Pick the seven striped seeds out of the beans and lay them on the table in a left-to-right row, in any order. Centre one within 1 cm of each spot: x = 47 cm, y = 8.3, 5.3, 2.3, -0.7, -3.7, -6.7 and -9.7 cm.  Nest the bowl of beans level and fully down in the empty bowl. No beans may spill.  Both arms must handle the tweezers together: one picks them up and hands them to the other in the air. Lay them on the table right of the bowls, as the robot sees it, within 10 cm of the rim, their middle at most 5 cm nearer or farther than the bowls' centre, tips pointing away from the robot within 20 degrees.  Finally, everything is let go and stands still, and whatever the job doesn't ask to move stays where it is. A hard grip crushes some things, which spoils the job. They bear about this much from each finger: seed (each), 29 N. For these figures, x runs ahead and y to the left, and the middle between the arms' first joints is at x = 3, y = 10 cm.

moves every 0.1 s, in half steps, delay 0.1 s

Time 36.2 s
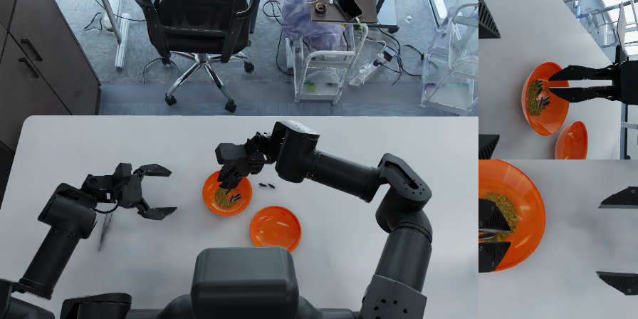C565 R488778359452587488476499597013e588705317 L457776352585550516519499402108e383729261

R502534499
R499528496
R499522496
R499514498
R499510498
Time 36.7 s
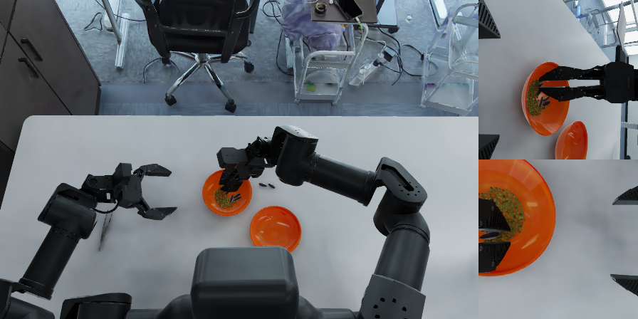C565 R488784360452587488476500597013e587708316 L457776352585550516519499402108e383729261

R499506496500500500493
R499504496500500500493
R499502498500500500495
hold
hold
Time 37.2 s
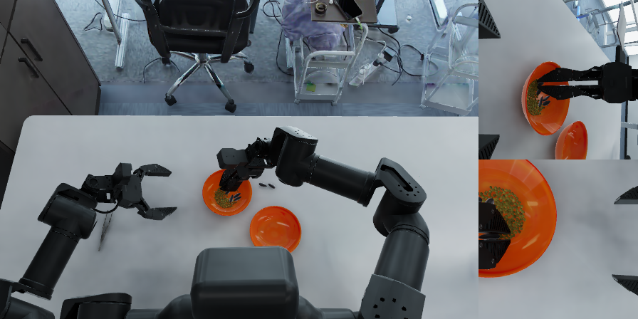C565 R488785360452587488476500597007e587708316 L457776352585550516519499402108e383729261

hold
R499482498
R499460498
R514422498502508499500
R530396501503514497500
R567420495505512496500
R594456488506510498500e580490453
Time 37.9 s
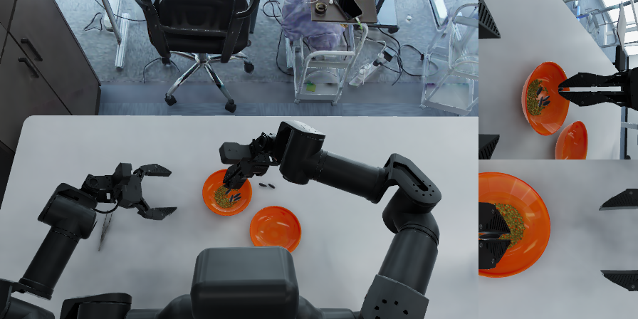C565 R491774357453588490481501598007e591703316 L457776352585550516519499402108e383729261

R585488487501508497500e567502453
R552496485500506500500
R522496491
R508496499
R498496501
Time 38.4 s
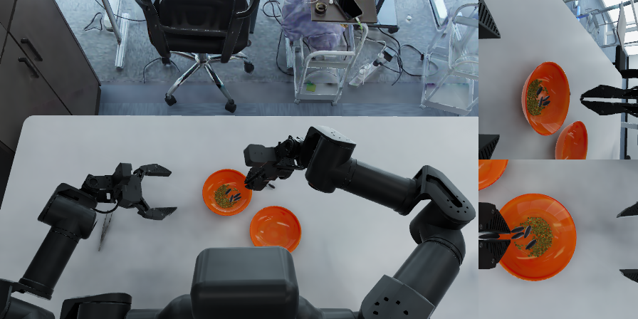C565 R507768355454589495487499599007e605702307 L457776352585550516519499402108e383729261

R499496503
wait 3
R508500503500506500500
R517502506500514500500
R537510511500528500500
R551514514498538501500
R562516514498544501500
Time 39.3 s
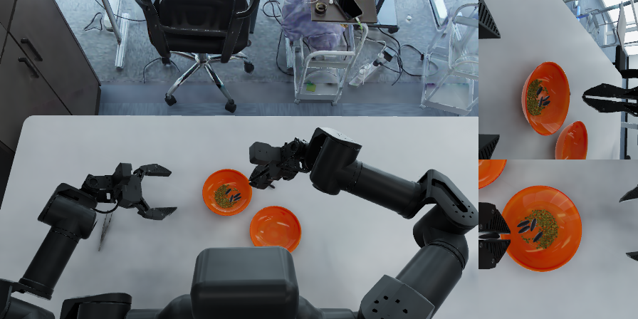C565 R512769357453588502502499600007e607703304 L457776352585550516519499402108e383729261

R567518516500546500500
R567524516500548500500
R567528516498548501500
R551542509498538501500
R539554506497528499500e500542468
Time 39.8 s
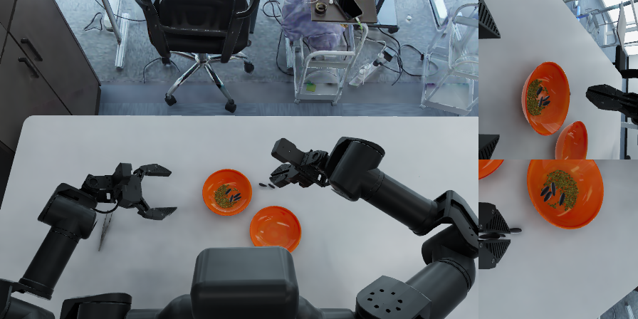C565 R526773362457588520540499592007e612708295 L457776352585550516519499402108e383729261

R518556497496514500500
R502550495
R499534496
R500524494
R499512498500500500507
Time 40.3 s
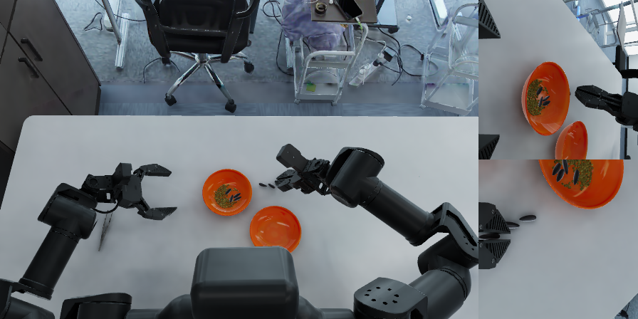C565 R531785363460589524551499586007e612715290 L457776352585550516519499402108e383729261

R499506498500500500507
R499502498500500500505
hold
hold
hold
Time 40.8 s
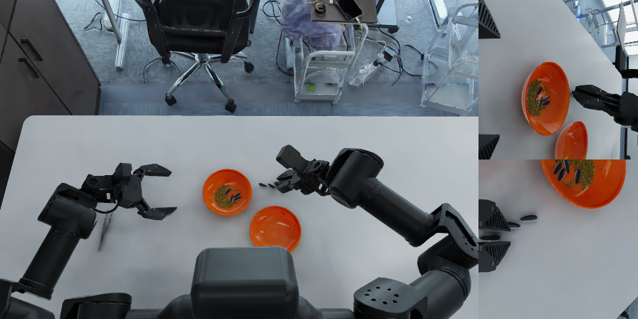C565 R531786363460589524551499586013e612715290 L457776352585550516519499402108e383729261

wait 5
R500482500500496500500
R500464500500494500500
R501442504502476499500
R500432504501456502500
R483442505503450501500
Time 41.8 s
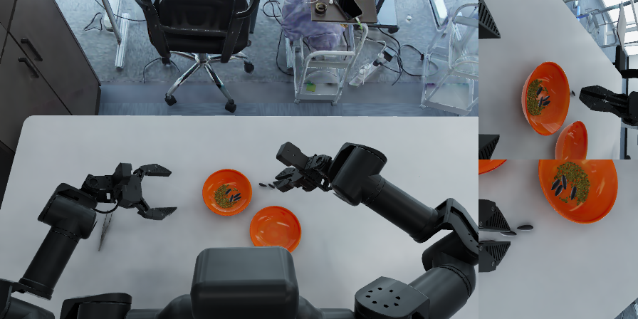C565 R530778361456588517538501592013e613711293 L457776352585550516519499402108e383729261

R466458501504448499500
R434478492502446499500
R417490492501446502500
R411496488501446502500
R416498491500446500500
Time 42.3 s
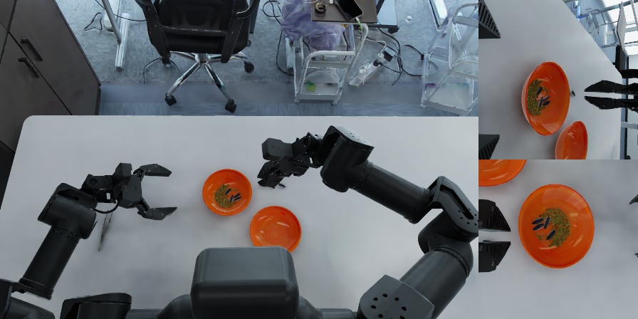C565 R515771359452587495490500599013e607704303 L457776352585550516519499402108e383729261

R415498491500446500500e422516553
R415498491501446502500e414518550
R423508490501452502500
R438518495501456502500
R463528500500476500500
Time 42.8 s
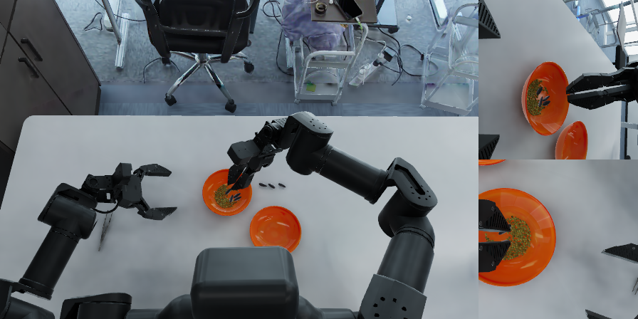C565 R496771355457587474448499585013e590707315 L457776352585550516519499402108e383729261

R486536503
R499524503
R502510499
hold
hold
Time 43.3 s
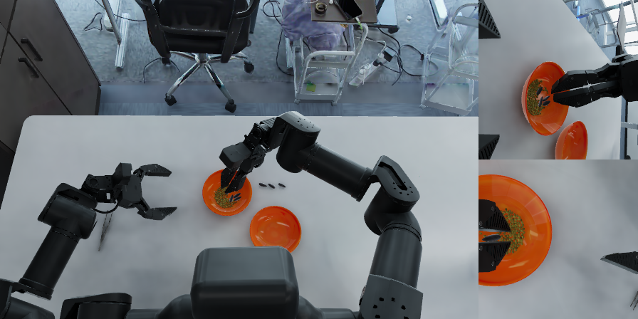C565 R491777355460587470439499579013e582709317 L457776352585550516519499402108e383729261

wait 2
R501514504
R504528505
R502538499
R501536497
R499528496
R499520498
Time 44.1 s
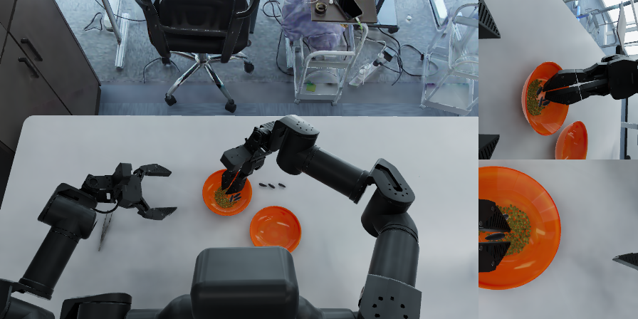C565 R491783356460587470439499579013e581711316 L457776352585550516519499402108e383729261

R499514498
R501512497
R499506498500500500493
R500504500500500500493
hold
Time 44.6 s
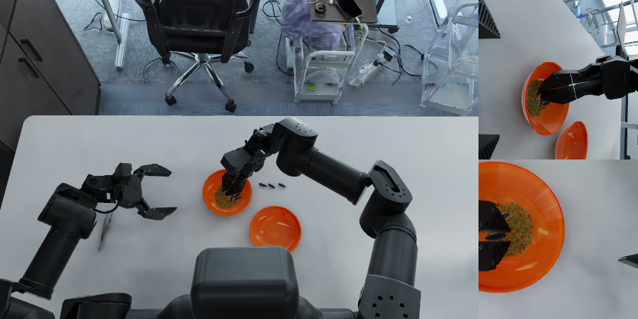C565 R491786356460587470439499579009e581712316 L457776352585550516519499402108e383729261

hold
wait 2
R501486497499502498500
R501470497499504498500
R501440502500520500500
R502420506502536499500
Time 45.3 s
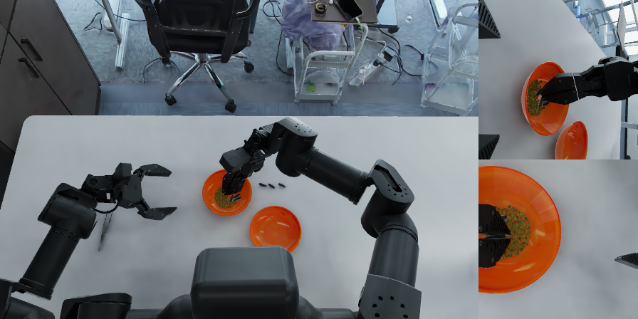C565 R491783355460587471443501582003e582711316 L457776352585550516519499402108e383729261

R523424504504542499500
R500500500500500500500
R500500500500500500500
R501494497499512498500
R503480503
